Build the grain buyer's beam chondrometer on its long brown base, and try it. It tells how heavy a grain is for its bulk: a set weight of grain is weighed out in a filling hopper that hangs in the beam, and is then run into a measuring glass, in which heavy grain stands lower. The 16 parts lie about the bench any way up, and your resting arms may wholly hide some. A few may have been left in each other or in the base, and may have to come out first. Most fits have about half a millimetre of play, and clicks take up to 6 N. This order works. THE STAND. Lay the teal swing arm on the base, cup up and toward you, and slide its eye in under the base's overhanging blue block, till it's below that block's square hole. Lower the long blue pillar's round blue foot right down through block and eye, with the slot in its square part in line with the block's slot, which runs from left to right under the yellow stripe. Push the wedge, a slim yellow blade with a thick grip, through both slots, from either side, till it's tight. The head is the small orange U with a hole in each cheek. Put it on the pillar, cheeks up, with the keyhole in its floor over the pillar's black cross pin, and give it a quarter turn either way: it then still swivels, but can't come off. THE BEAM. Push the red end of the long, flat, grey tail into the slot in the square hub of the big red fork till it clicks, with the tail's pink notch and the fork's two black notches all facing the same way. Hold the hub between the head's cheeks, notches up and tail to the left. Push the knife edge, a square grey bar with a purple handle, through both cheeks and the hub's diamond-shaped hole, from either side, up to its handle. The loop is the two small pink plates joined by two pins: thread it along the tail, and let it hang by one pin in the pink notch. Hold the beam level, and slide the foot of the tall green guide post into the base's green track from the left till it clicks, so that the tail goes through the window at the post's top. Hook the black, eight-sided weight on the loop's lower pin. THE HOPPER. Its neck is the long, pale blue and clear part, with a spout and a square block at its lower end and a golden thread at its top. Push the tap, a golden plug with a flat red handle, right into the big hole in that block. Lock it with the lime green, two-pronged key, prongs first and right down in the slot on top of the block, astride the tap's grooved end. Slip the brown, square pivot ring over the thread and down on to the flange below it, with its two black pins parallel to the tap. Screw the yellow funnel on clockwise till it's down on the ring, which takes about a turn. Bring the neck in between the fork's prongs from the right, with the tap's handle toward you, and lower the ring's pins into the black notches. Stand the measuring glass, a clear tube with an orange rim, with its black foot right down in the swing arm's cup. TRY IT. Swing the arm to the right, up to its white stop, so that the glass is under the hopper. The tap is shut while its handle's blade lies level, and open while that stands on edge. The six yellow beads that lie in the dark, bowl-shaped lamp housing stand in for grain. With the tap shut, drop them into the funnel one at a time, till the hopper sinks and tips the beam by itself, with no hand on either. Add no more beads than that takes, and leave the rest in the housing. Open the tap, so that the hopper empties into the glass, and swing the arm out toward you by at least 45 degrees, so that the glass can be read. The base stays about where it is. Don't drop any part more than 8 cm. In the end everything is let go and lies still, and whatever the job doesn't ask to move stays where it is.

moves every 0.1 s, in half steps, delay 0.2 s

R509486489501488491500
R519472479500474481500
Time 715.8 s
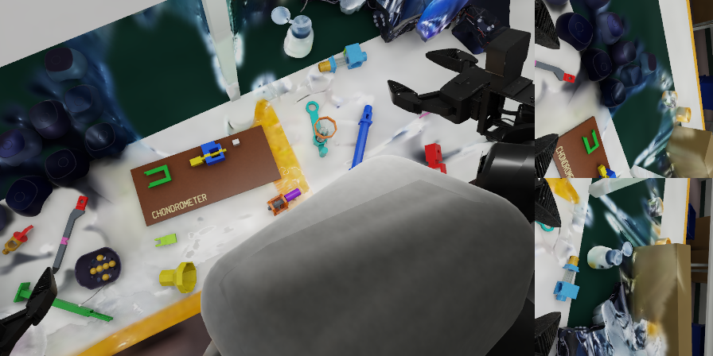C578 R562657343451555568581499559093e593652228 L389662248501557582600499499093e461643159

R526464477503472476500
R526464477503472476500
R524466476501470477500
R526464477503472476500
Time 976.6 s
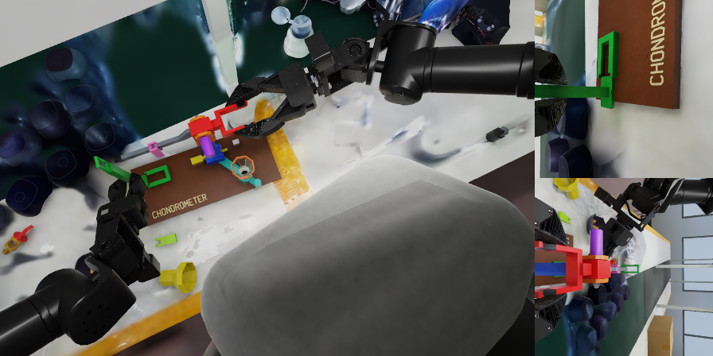C578 R477664316410527466465500594053e603606306 L416698295475568569406502465014e390598201

L503522478493500498490
L503522478493500498490
L503522478493500498490
L503522478493500498490
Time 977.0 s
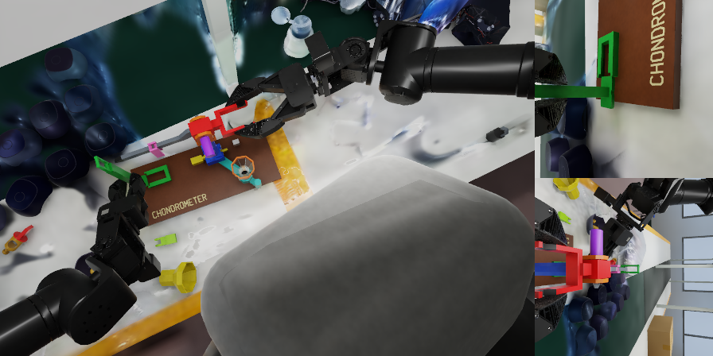C578 R477664316410527466465500594053e603606306 L416699295475568569406501465014e390599201

L503524476492500501490
L503524478492500501490
L503522476493500498490
L503522476493500498490
L503524478491500499490
L503524478492500501490
L503522476492500501490
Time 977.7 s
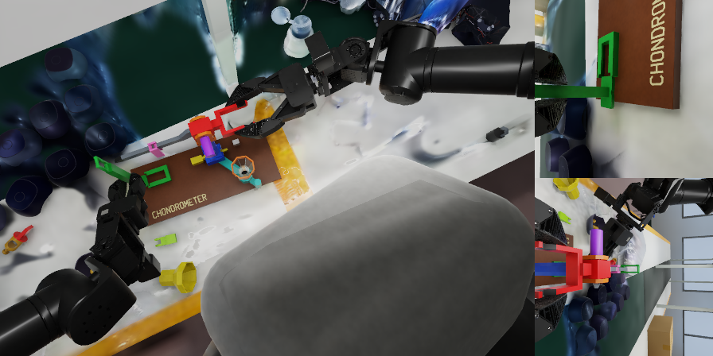C578 R477664316410527466465500594053e603606306 L416699295475568569406502465014e390599201

L503522476493500498490
L503524476493500498490
L503524478492500501490
L503522478492500501490
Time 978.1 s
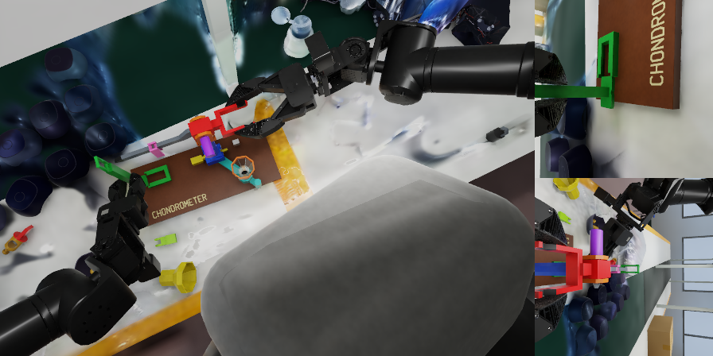C578 R477664316410527466465500594053e603606306 L416699295475568569406502465014e390599201

L503522476491500499490
L503522476493500498490
L503522478493500498490
L503524478492500501490
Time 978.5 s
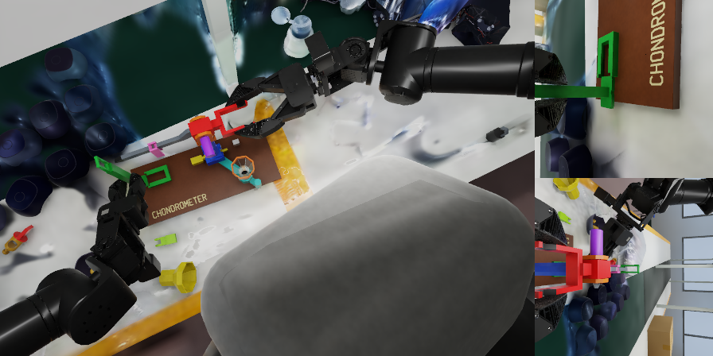C578 R477664316410527466465500594053e603606306 L416699295475568569406501465014e390599201

L503524478492500501490
L503522478493500498490
L503522476493500498490
L503522478493500498490
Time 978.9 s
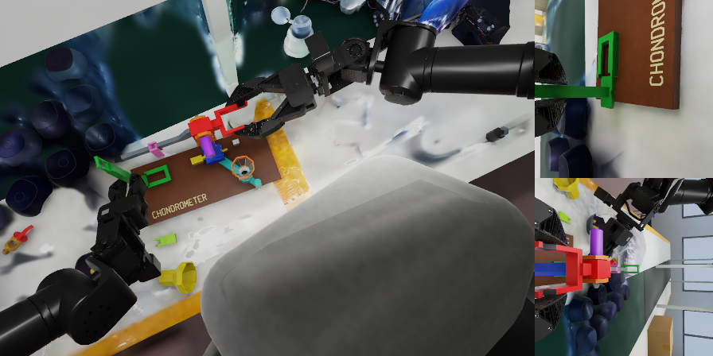C578 R477664316410527466465500594053e603606306 L416699295475568569407501465014e390599201

L503522478492500501490
L503522478492500501490
L503524478493500498490
L503524476493500498490
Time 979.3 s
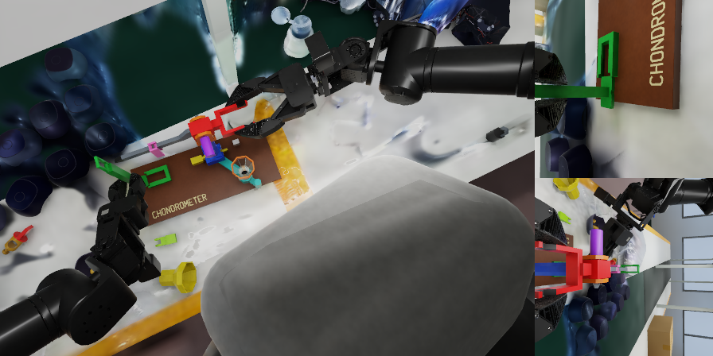C578 R477664316410527466465500594053e603606306 L416699295475568569407501465014e390599201

L503524476493500498490
L503524478492500501490
L503524478492500501490
L503524476492500501490
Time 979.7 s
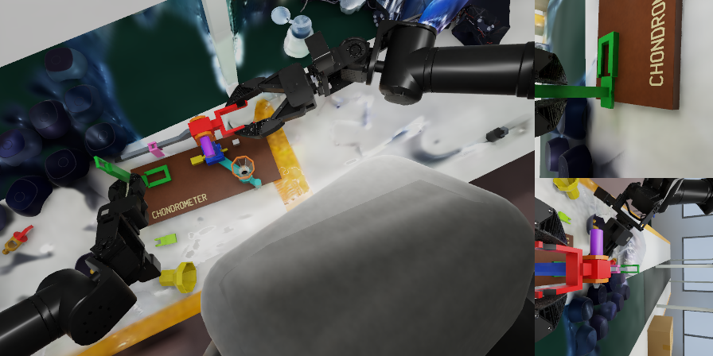C578 R477664316410527466465500594053e603606306 L416699295475568569407502464014e390599201

L503524476491502499490
L503524476491502499490
L503524478493500498490
L503524478494500500490
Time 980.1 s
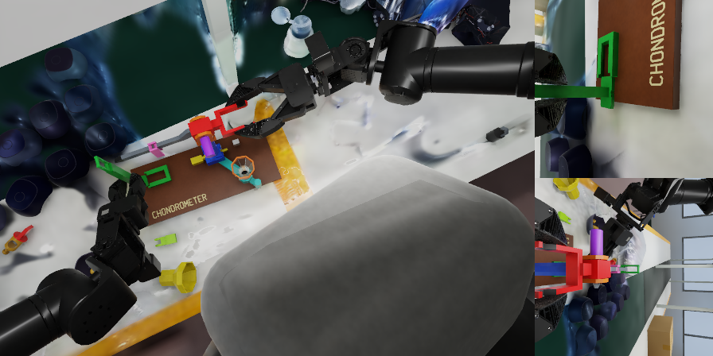C578 R477664316410527466465500594053e603606306 L416699295475568569406502465014e390599201

L503524476492500501490
L503524476491500499490
L503524478491500499490
L503524478491500499490
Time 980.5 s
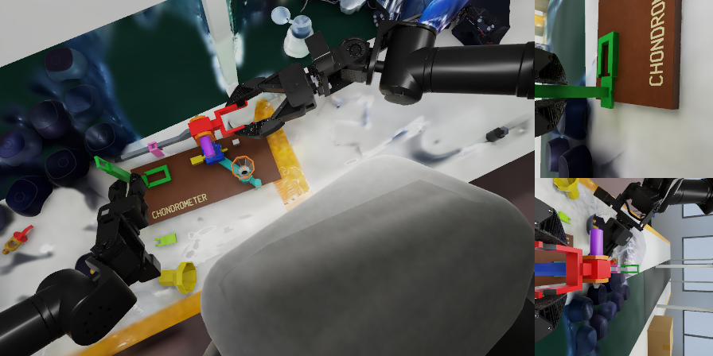C578 R477664316410527466465500594053e603606306 L416699294475567569406502465014e390599201

L503524476491500499490
L503518482494500500490
L503512489496500499490
L502506493497500499490
L501502497500500500490
L504502499
L506502500
L509502501
L511502503
L513502502
L516502503
L518502503
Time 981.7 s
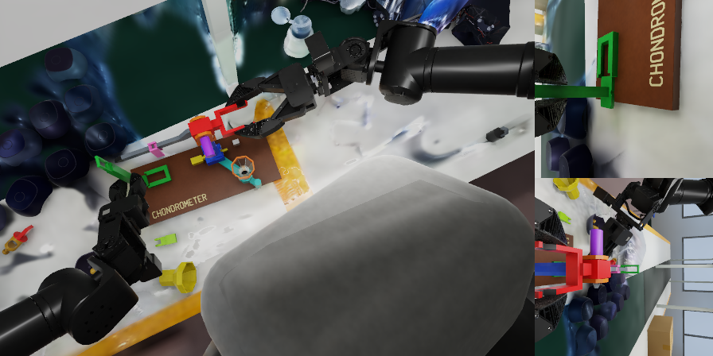C578 R477664316410527466465500594053e603606306 L417699295474567569407501464014e390599202

L520502504
L520502504
L516502503
L513502500
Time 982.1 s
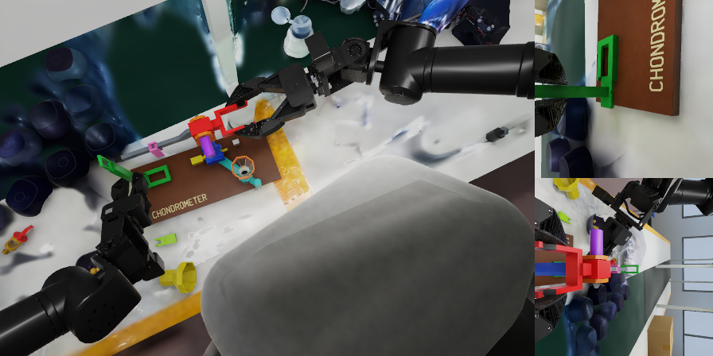C578 R477664316410527466465500594053e603606306 L418699295474567569407501464014e391600203

L511502501
L511502501
L511502501
L511502501
L511502501
L511502501
L511502501
L511502501
L511502501
L511502501
L511502501
L513502502
L516502503
L518502505
L516502505
L519502507502504499490
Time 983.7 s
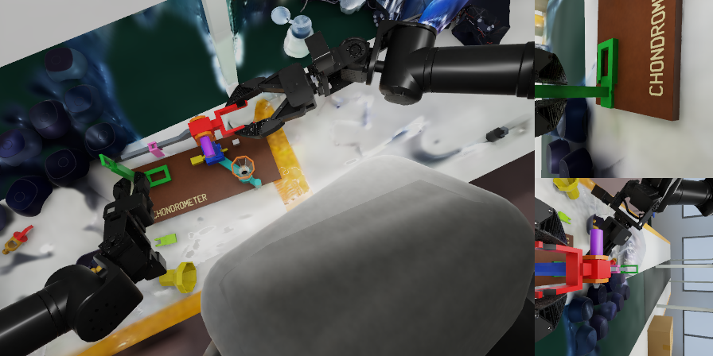C578 R477664316410527466465500594053e603606306 L419699295473567569407500464014e391600204

L521502508
L526502509
L523502507
L523502505501506496490
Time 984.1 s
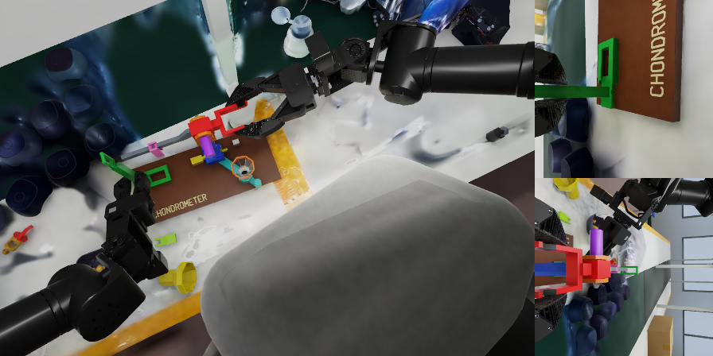C578 R477664316410527466465500594053e603606306 L419699296472567569407499463014e391601204

L523502505501506496490
L523502505501506496490
L523502505501506496490
L523502505501506496490
L523502505501504496490
L523502505501504496490
L523502505501506496490
L523502505501506497490
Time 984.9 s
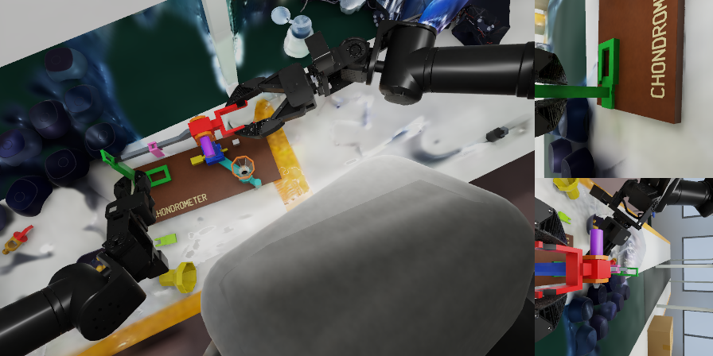C578 R477664316410527466465500594053e603606306 L419699296472567569407500463014e391601205

L523502505501506497490
L522502503499504496490
L522502503499504496490
L523502505501506496490
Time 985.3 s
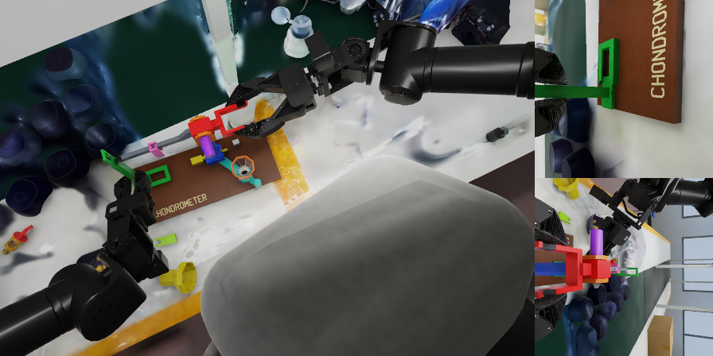C578 R477664316410527466465500594053e603606306 L419699296472566569407499463014e391601205

L523502505501506496490
L522502503501506496490
L527502506501506496490
L532502509501506497490
L537502509503504497490
L539502511503506495490
L542502512503508495490
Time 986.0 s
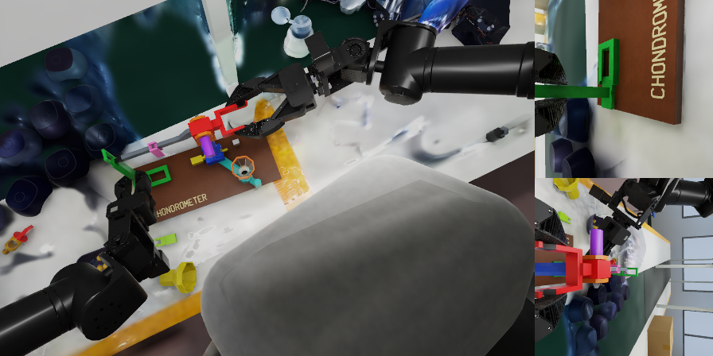C578 R477664316410527466465500594053e603606306 L419699296471566569407499462014e391601205

L546502513503508495490
L546502513503508495490
L549502514503510495490
L551502515504510492490
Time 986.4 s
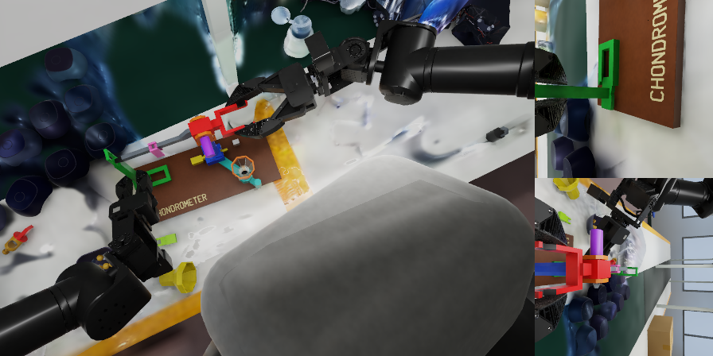C578 R477664316410527466465500594053e603606306 L419699296469565569408498461014e391602207

L554502516504510492490
L556502518504512492490
L559502519504512492490
L561500520504512492490
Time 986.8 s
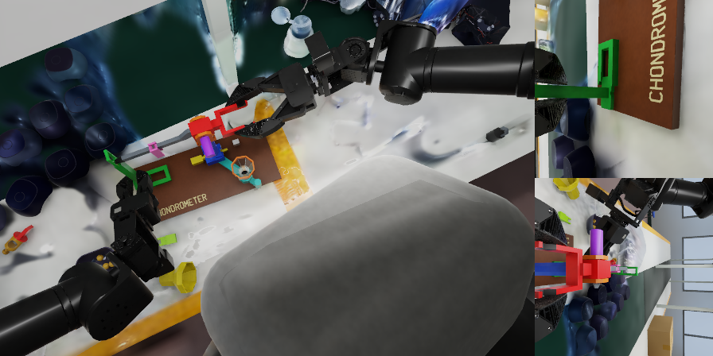C578 R477664316410527466465500594053e603606306 L419699296468565569408498460014e392603207

L566502521504512492490
L568502522504512492490
L568500522504512492490
L569500524506512492490
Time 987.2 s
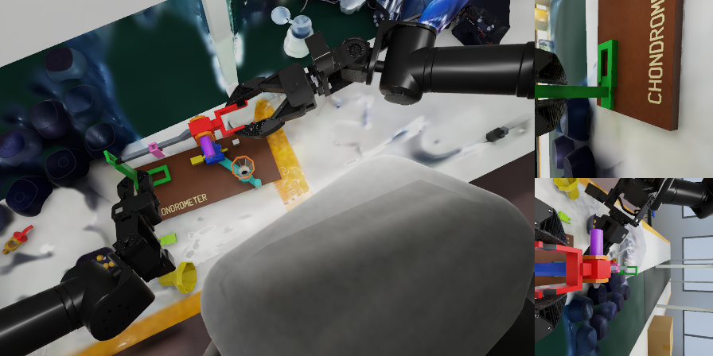C578 R477664316410527466465500594053e603606306 L420699296467564569409497460014e392603208

L571500524506512492490
L566498523506512492490
L500500500500500500490
L500500500500500500490
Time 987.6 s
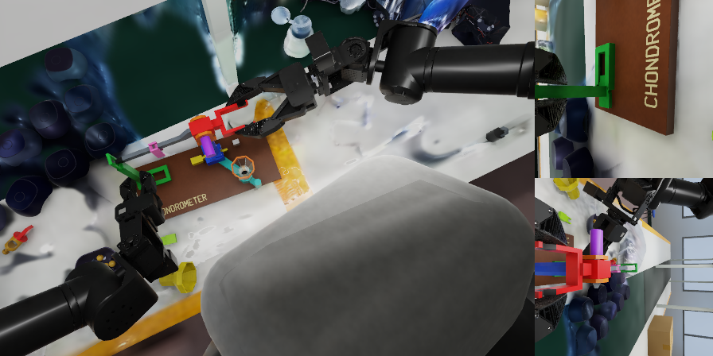C578 R478664316410527466465500594053e603606306 L422700296468564570408497460014e392604209

L496496501
L497496503
L499496503
L499496503
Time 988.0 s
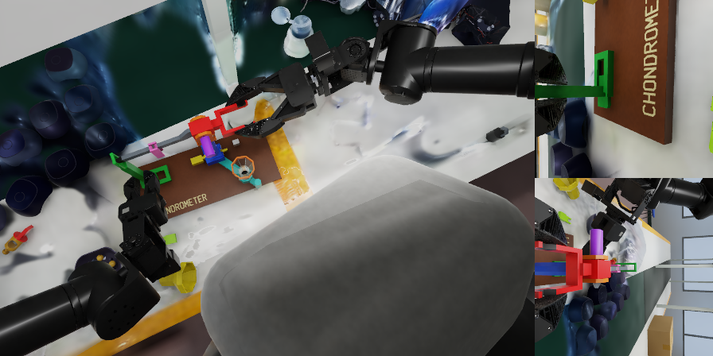C578 R477664316410527466465500594053e603606306 L423700296469564570408498461014e392605209

L499496503
L504496505
L506496506
L511496507502502499490
L514496510
L514496510
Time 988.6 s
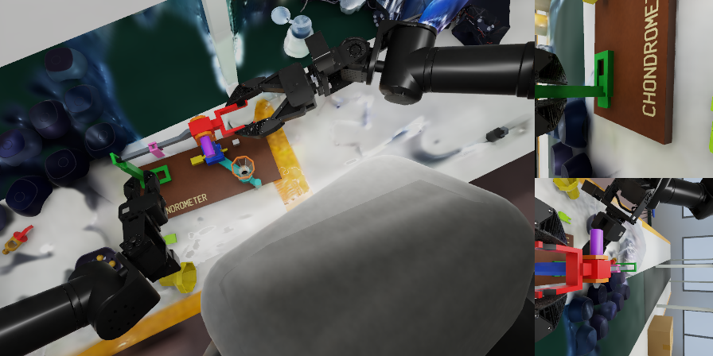C578 R477664316410527466465500594053e603606306 L423700296469564570408498461014e392605210

L516496510501504497490
L518496511501504496490
L520496510
L520496510501504497490
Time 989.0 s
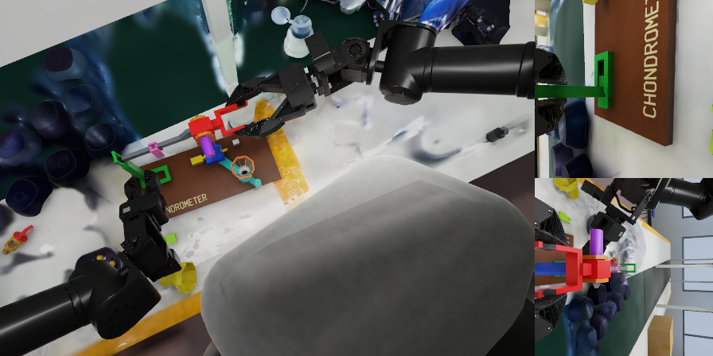C578 R477664316410527466465500594053e603606306 L423700297469564570408498461014e393605210

L523494512501506497490
L520494510501506497490
L523494512501504497490
L525494513503504495490
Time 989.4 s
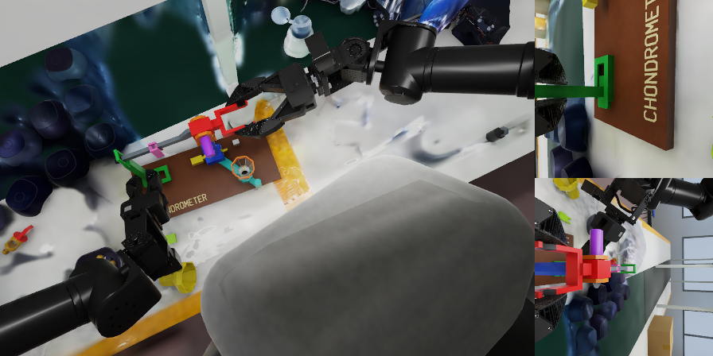C578 R477664316410527466465500594053e603606306 L424700297470565570407498462014e393605211

L527494512503506495490
L530494514503506495490
L532494515503508495490
L535494516503508495490
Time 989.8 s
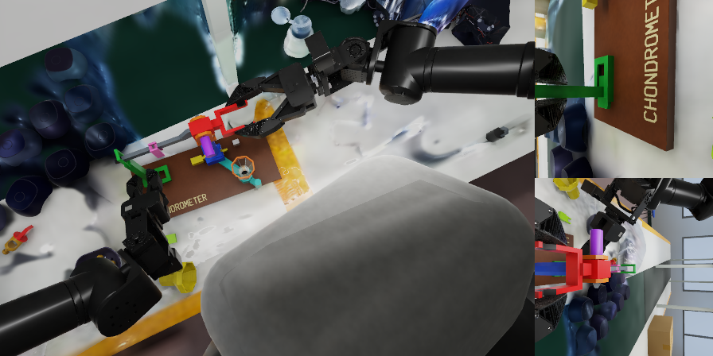C578 R477664316410527466465500594053e603606306 L424700297469565570408497462014e393605211

L535494516503508495490
L535494516503508495490
L535494516503508495490
L535494516503508495490
L535494516503508495490
L535494516503508495490
L535494516503508495490
L535494516503508495490
L535492516504508494490
L535492516504508492490
L535494516504508492490
L535492516504508494490
L535492516503508495490
L536494516504510494490
L539494517504510492490
L542496518504510492490
L543496518504510492490
L543496518504510492490
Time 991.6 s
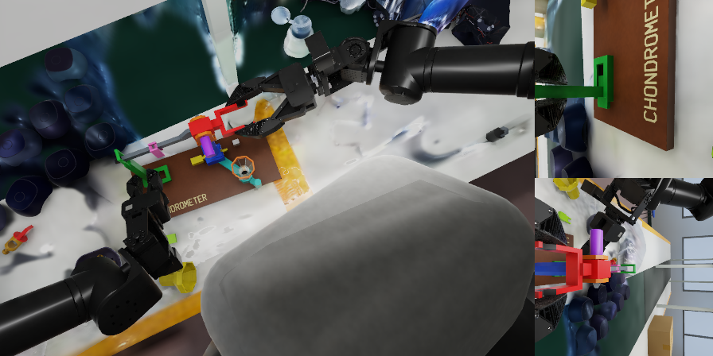C578 R477664316410527466465500594053e603606306 L424700297469565569408497462014e393605211

L543496518504510492490
L543496518504510492490
L543496518504510492490
L543496518504510492490
L543496518504510492490
L543496518504510492490
L543496518504510492490
L543496518504510492490
L543496518504510492490
L543496518504510492490
L543496518504510492490
L543496518504510492490
L500500500500500500490
hold
L496496499
L496496499
L498496501e499498498
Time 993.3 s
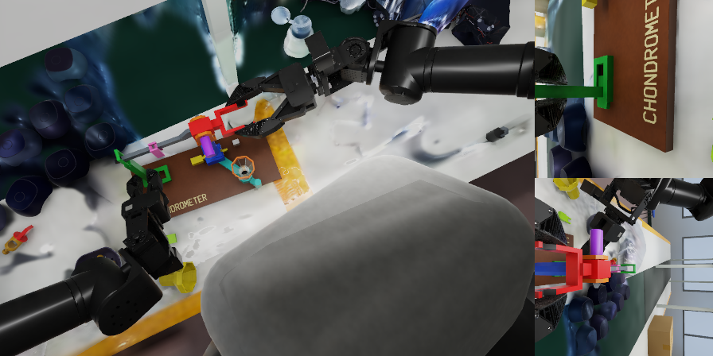C578 R477664316410527466465500594053e603606306 L424700297469565570408498462014e393605211

L498496501
L498496501
L501496502501506496490
L501496504501512491490
L504496505502508493490
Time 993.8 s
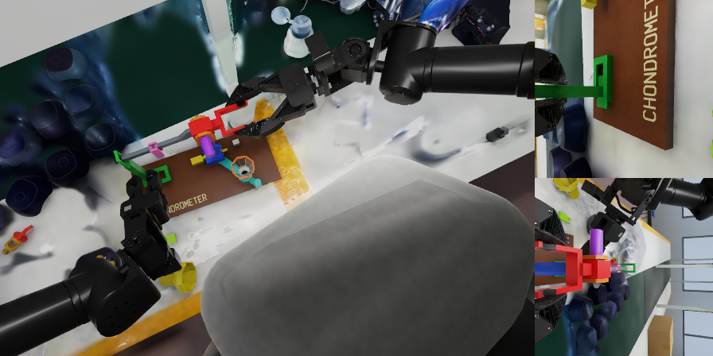C578 R477664316410527466465500594053e603606306 L424700297471565570407498463014e392604210

L508494504
L510496505503502497490
L513496506
L515496508
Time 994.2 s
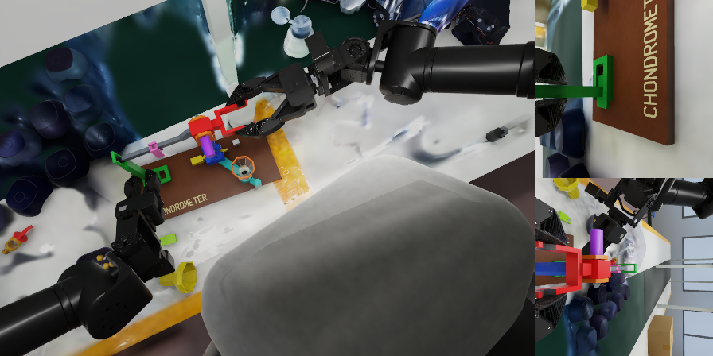C578 R477664316410527466465500594053e603606306 L424700297476566571406501467014e392603208

L518496509503504497490
L520496510503506495490
L522496510503506495490
L525494511503506495490
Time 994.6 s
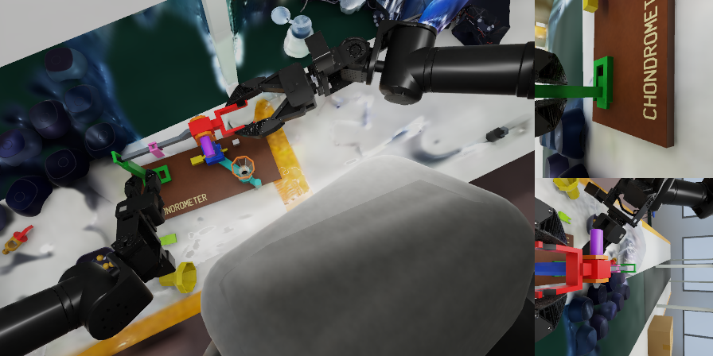C578 R477664316410527466465500594053e603606306 L424700297476566572406502467014e392603208

L525494511503504495490
L524494509503504497490
L524494509501506497490
L522496510501506497490
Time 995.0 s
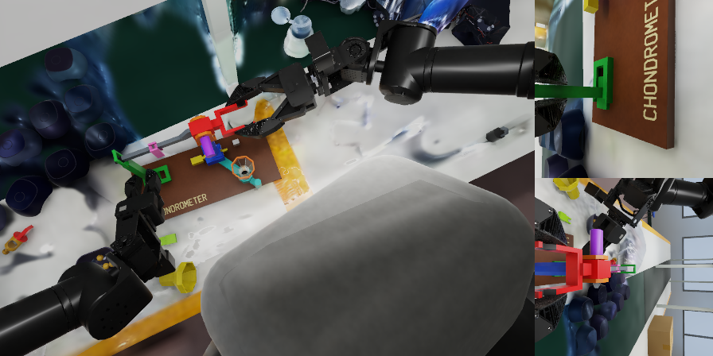C578 R477664316410527466465500594053e603606306 L425700298477566572406502467014e392603208

L522494510503504495490
L522494510503504495490
L522494510503506497490
L521494508503506497490
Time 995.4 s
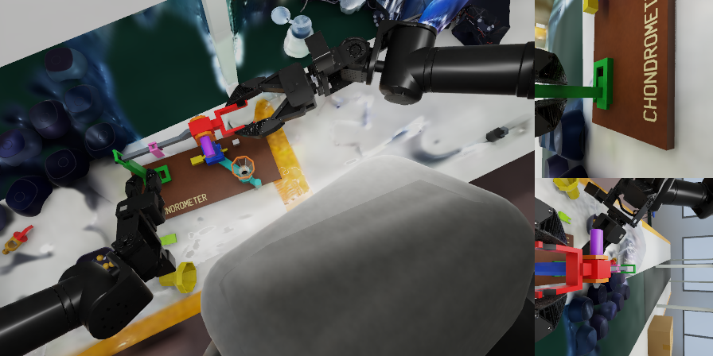C578 R477664316410527466465500594053e603606306 L425700298477566572405502467014e392603208

L520496508503504497490
L520494508501504496490
L520494508501504496490
L520494508503504497490
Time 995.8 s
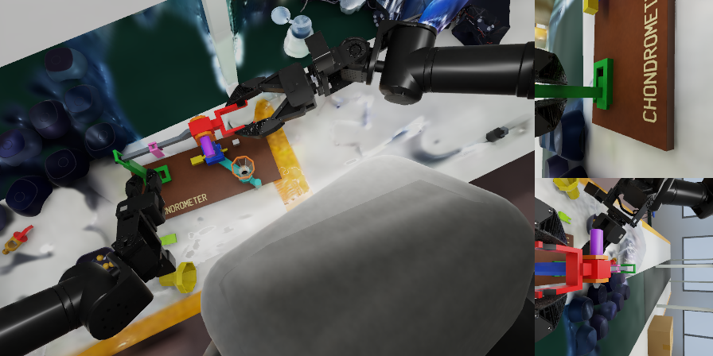C578 R477664316410527466465500594053e603606306 L425700298477566572405502468014e392603208

L521494508503504497490
L521496508503504497490
L520494508501504497490
L520494508501506497490
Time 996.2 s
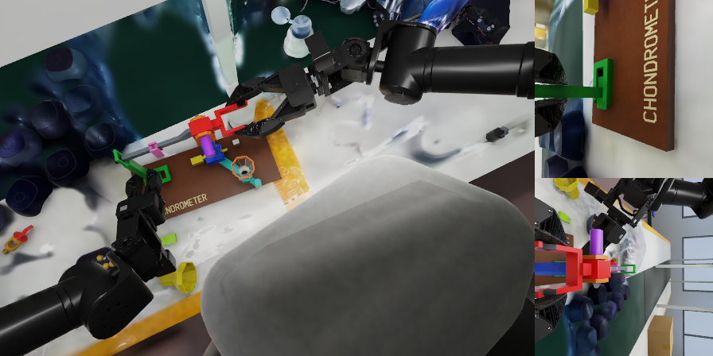C578 R477664316410527466465500594053e603606306 L425700298477566572405503467014e392603208

L520494508501504497490
L520494508503504495490
L520494508503504495490
L522494510503504497490
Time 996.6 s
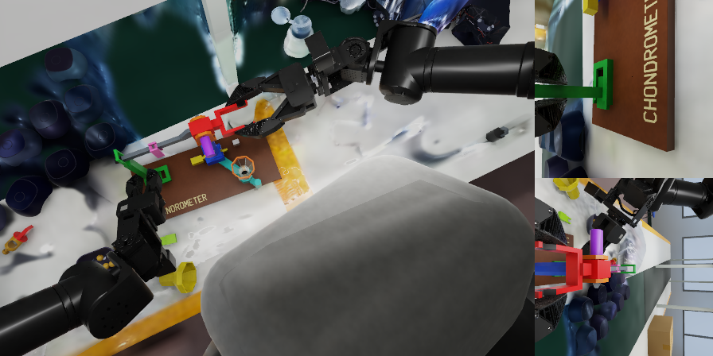C578 R477664316410527466465500594053e603606306 L425700298477566572405502468014e392603208

L525494511503504497490
L525496511503504497490
L526494510501506497490
L527494512501506497490
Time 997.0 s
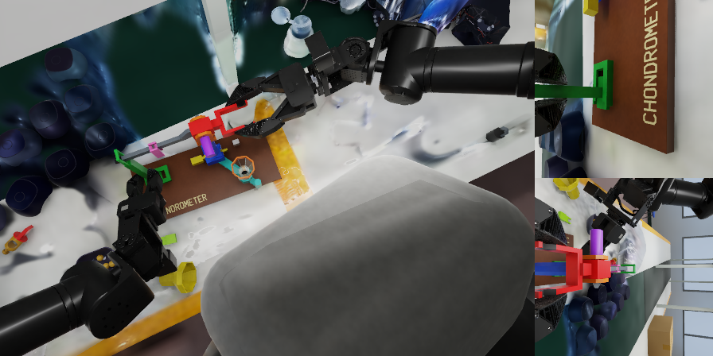C578 R477664316410527466465500594053e603606306 L425700298477566572405502467014e392603208

L527494512503504495490
L529494512503504495490
L531494513503506497490
L529494512503506497490
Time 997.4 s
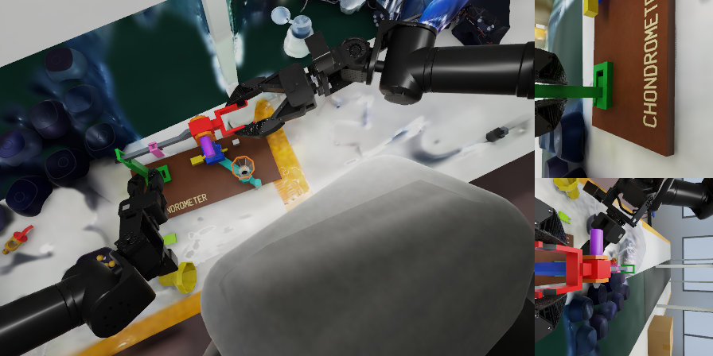C578 R477664316410527466465500594053e603606306 L426700298477566572406502467014e392603209

L529494512503506495490
L531494513503506495490
L531494513503506495490
L530494514503506495490
L529494512503506495490
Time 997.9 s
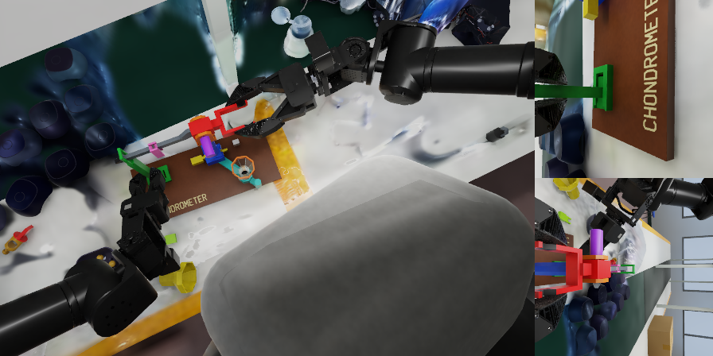C578 R477664316410527466465500594053e603606306 L427700299476566572406502467014e392604210

L529494512503506497490
L526494510503506497490
L526494510503506495490
L525494511503506495490
